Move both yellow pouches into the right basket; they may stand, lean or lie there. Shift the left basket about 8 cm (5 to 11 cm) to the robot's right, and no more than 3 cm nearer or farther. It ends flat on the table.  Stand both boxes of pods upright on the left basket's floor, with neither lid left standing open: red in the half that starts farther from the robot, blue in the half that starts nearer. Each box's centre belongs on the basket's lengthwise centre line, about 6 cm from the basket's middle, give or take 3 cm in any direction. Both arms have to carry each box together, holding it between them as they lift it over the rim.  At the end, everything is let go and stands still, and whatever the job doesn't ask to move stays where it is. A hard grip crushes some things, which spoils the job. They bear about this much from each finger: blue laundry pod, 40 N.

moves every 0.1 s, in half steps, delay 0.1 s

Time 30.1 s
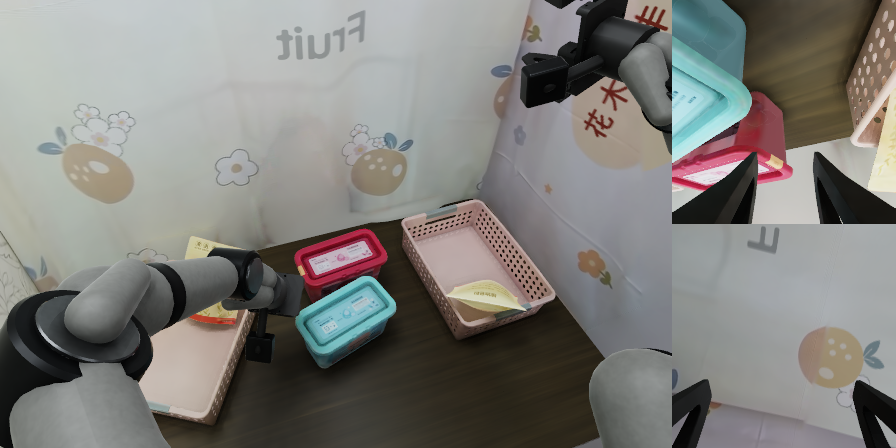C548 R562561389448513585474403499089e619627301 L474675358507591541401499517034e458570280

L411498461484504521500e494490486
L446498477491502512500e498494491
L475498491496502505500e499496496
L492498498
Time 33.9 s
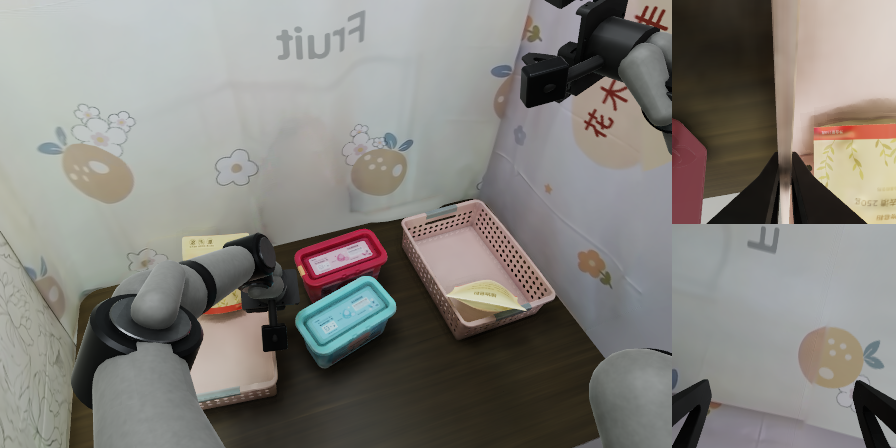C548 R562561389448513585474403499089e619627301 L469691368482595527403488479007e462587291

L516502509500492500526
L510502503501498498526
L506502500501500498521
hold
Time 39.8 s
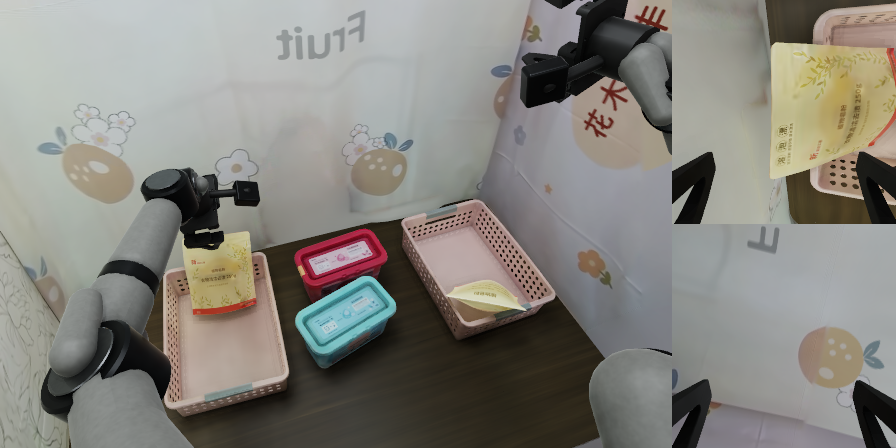C548 R562561389448513585474403499089e619627301 L442664393501596527521527406089e452598290

L502560501500502500500
L504562501
L505558504502504499500
L507556504
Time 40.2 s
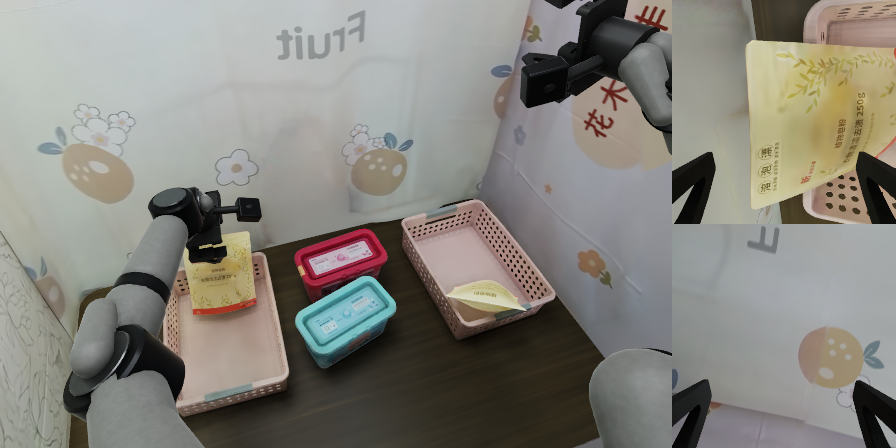C548 R562561389448513585474403499089e619627301 L441675393502596527521526406089e454603292

L505550504
L507540504
L508522500502502501494
L507510496502502501494
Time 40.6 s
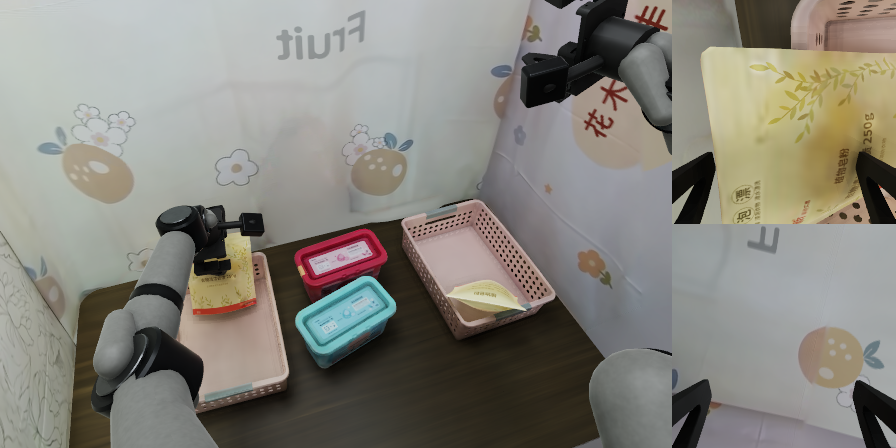C548 R562561389448513585474403499089e619627301 L442684393502596527520526406087e456608294

L507498496502502501485
L504492499502502499489
L504488501501502498481
L502486501501502498485
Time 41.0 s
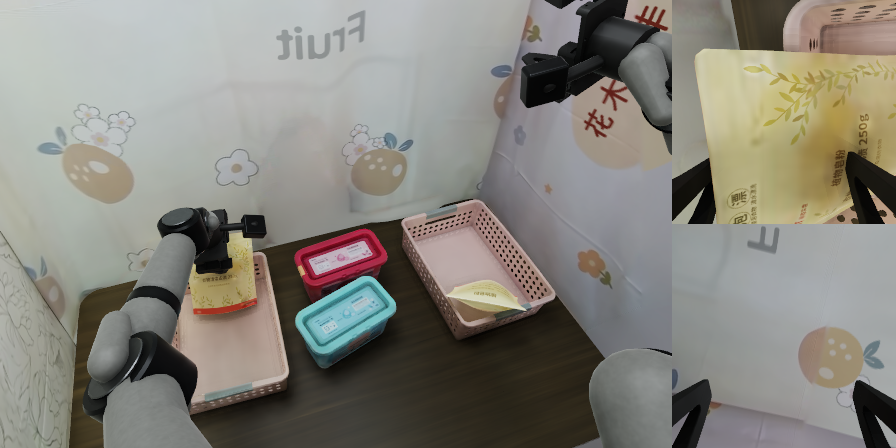C548 R562561389448513585474403499089e619627301 L443683392502596527520526406070e455607293

L502486499500500500480
L502488494500500500486
L502486492498500499479
L501488488497500497486
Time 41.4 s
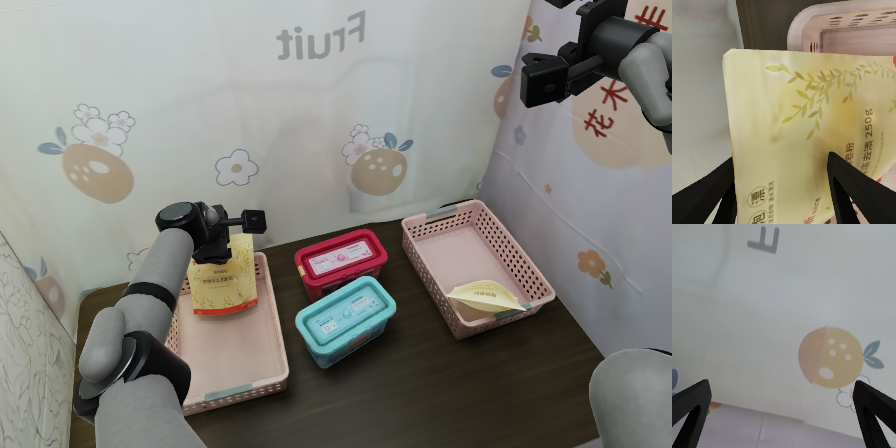C548 R562561389448513585474403499089e619627301 L443680392503596527520526406047e453606292

L503486482492502498481
L504488476488502497486
L508486463485502496481
L509488451481500495487
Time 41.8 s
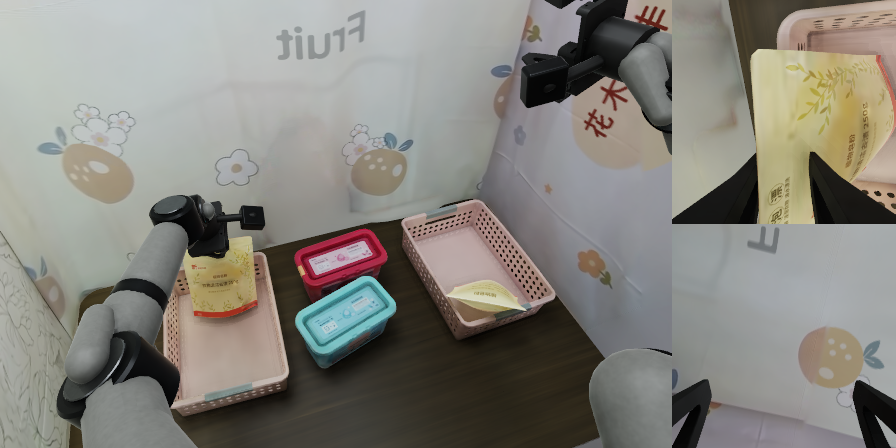C548 R562561389448513585474403499089e619627301 L444676389505597523519521404026e451603290

L510494439477500492487
L510504432477500492493
L511514437481500495500
L509524442483500495500
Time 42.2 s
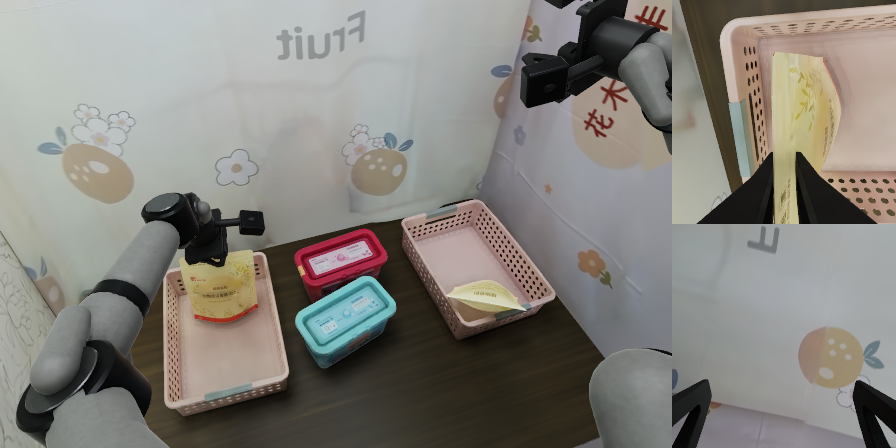C548 R562561389448513585474403499089e619627301 L447675377510599508520506402011e447600286

L508520465488502497489
L502510484496500499489
L501504498500500500495
hold
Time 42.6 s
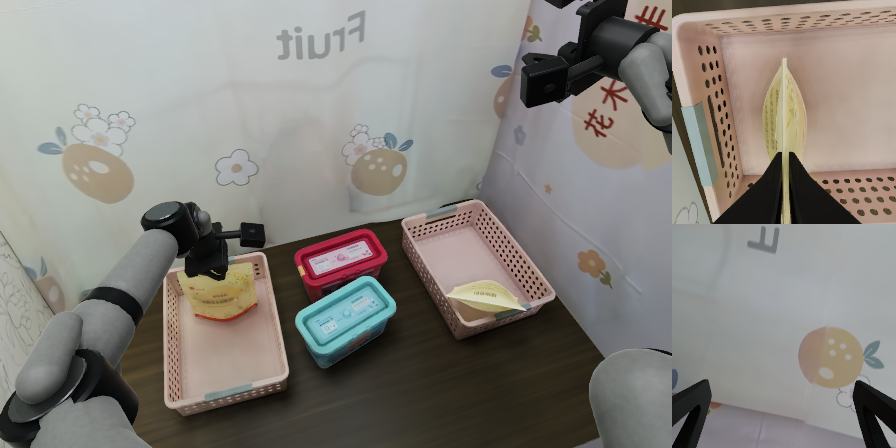C548 R562561389448513585474403499089e619627301 L447677373511599503520501402003e445599284

hold
hold
L501482498
L502462499
L502430501
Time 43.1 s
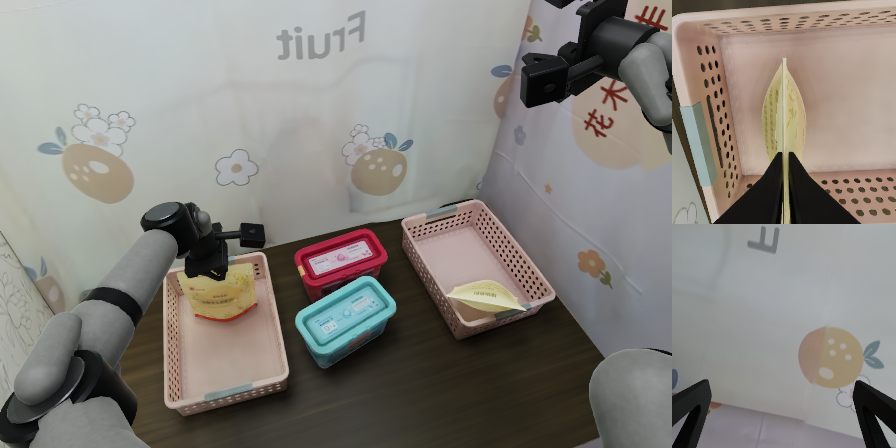C548 R562561389448513585474403499089e619627301 L448677372512599502520500402003e445598283

L500402508
L502382515506502502498
L507382512
L525388509
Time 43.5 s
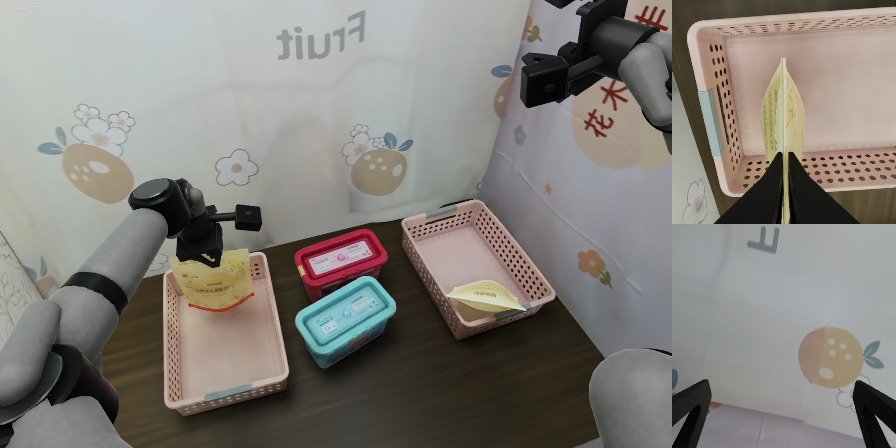C548 R562561389448513585474403499089e619627301 L448660371512599501520499402003e444590281

L537390510
L549396511
L555402511
L549422509e524450502
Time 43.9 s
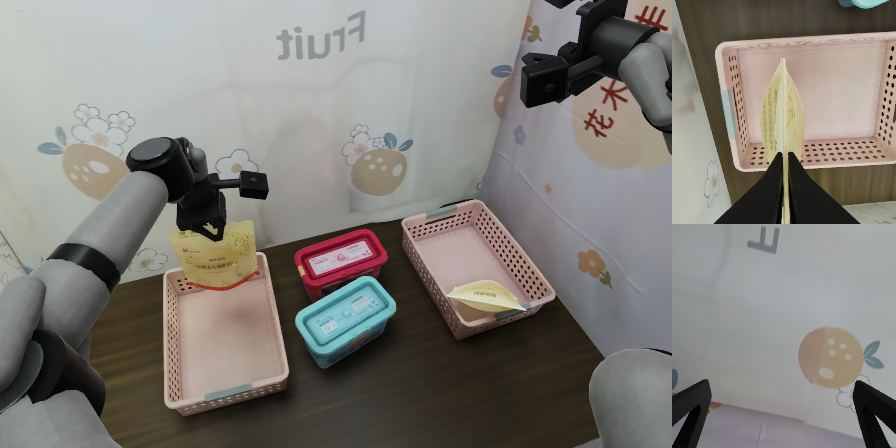C548 R562561389448513585474403499089e619627301 L454643372511599501521499402003e446582280

L543436510e526456503
L521458508
L505478505
L499488502
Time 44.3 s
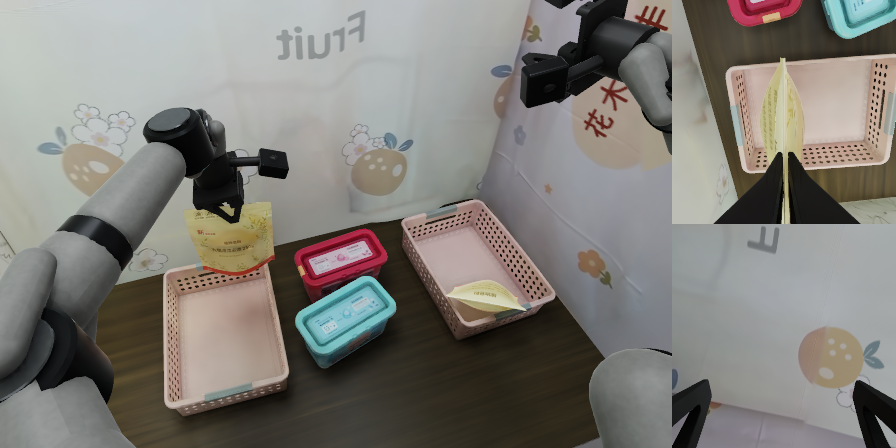C548 R562561389448513585474403499089e619627301 L461636373512599502519499402003e449577281

L499490502
L499488502
L499488502
L499488502
L499492502
L499496502
